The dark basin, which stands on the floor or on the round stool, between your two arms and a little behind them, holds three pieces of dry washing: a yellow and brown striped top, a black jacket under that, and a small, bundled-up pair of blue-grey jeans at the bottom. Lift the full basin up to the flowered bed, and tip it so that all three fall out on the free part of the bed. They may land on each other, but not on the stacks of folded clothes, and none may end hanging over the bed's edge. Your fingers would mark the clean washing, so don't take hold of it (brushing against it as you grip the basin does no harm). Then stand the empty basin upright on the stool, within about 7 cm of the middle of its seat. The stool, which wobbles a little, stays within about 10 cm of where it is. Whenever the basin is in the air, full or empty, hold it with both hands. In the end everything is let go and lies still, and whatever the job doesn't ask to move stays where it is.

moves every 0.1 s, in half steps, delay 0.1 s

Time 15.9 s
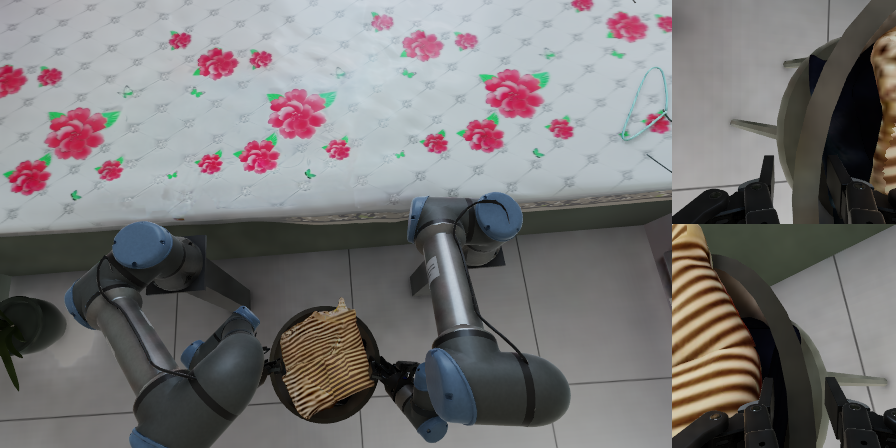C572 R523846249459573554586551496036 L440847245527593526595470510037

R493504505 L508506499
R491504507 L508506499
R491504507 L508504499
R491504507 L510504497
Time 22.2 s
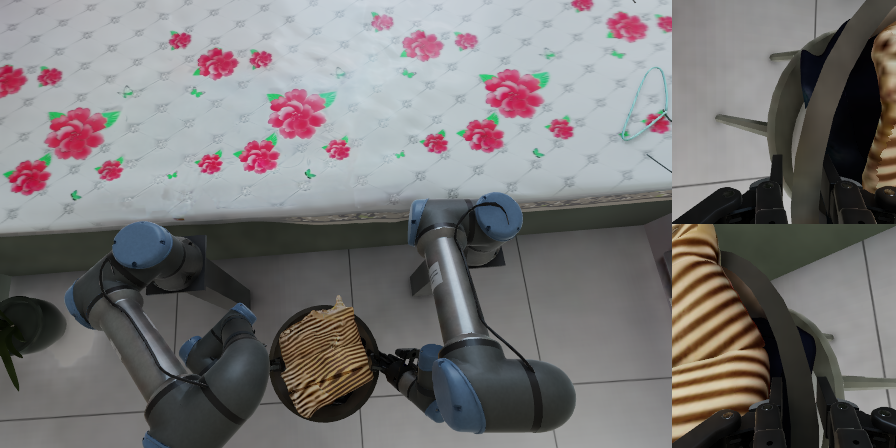C572 R520848254448572546582557505025 L442849246535591523592462509026

L506498497
L506498499
L506498499
L506498499
L506498499
L506498499
L506498499
R496500501499500504495 L508498499499500494495
R494502503499500508495 L508498499499500492495
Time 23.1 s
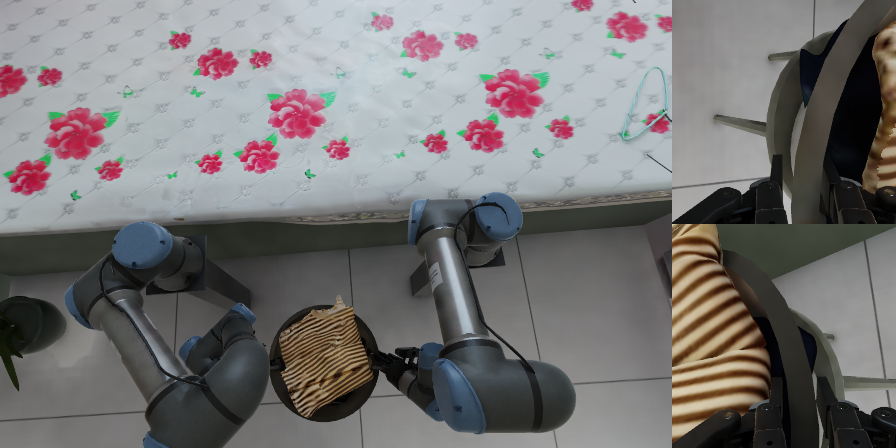C572 R520848255448572546582557505025 L442849246535591523592462509026

R494500503499500506475 L508498499499500494474
R498500502500500502479 L504500499500500498479
R498500500500500500480 L502500498500500498480
R498500500500500500480 L500496498500500498481
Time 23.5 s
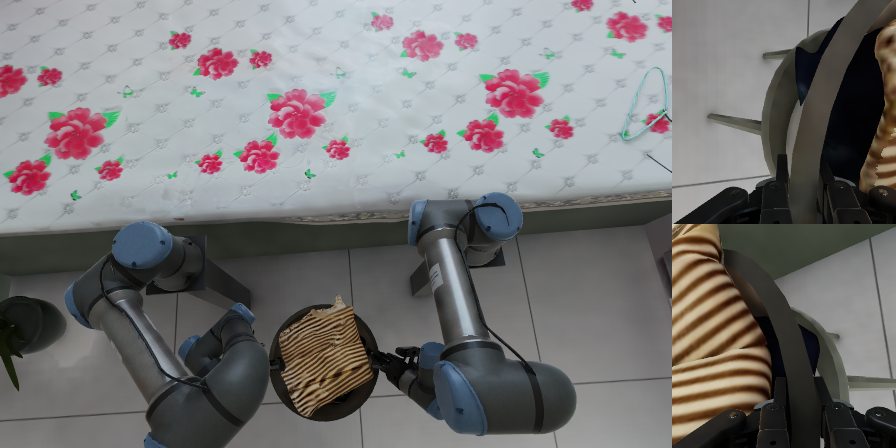C572 R519848255446570546581559505020 L442849246538590523591459509019

L502498500500500498481
hold
hold
hold
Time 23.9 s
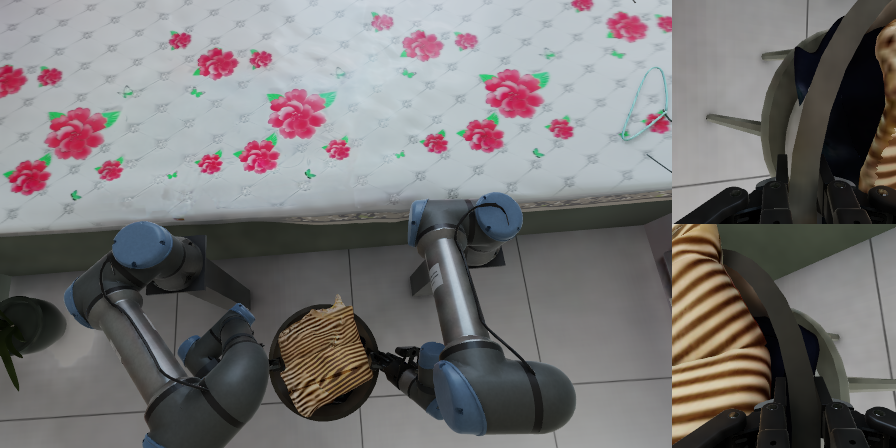C572 R519848255446570546581559506020 L442849246538589523591459509019

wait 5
R500484498 L502484500
R500470498 L502468500
R504438499 L504438501
R506420499500502502490 L508418503
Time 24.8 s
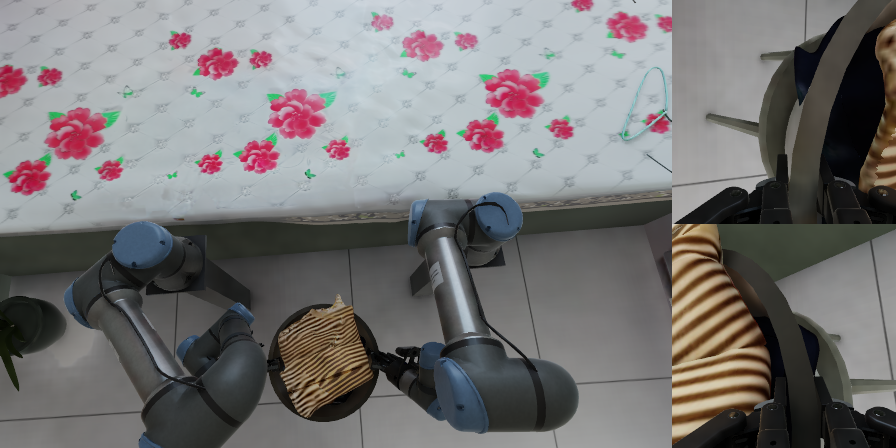C572 R519845255446570546581559505020 L442845246538589523591459509019

R515390496500504502490 L515390508500504500490
R519378494500506500490 L519378511
R525368493500508500490 L526370516500508500490
R529372494500508500490 L530372518498508500490
